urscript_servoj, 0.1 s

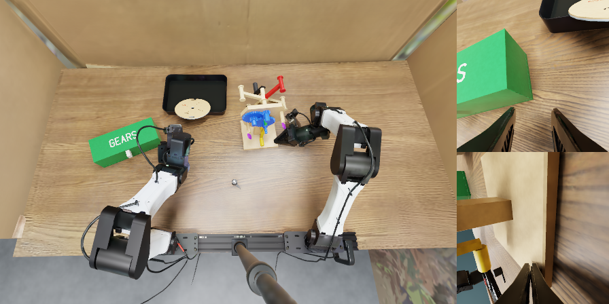R joints -6 130 83 -56 -54 -15, 377 -154 24, -3 81 -58, 3 -58 -81, 0. L joints -14 84 34 1 -35 -3, 350 262 85, 67 42 -62, 20 -90 -39, 33. Camera 33 34 893, 33 1 -94, -1 -100 -1
servoj([-0.1105, 2.2621, 1.4429, -0.9775, -0.9376, -0.2626]) # right
rq_move(255) # right
servoj([-0.2397, 1.4654, 0.5964, 0.0169, -0.6055, -0.0551]) # left
rq_move(161) # left

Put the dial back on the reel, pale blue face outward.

servoj([-0.0954, 2.2931, 1.4173, -0.9649, -0.8537, -0.2628]) # right
rq_move(254) # right
servoj([-0.3125, 1.5549, 0.6934, 0.0098, -0.7254, 0.1286]) # left
rq_move(158) # left
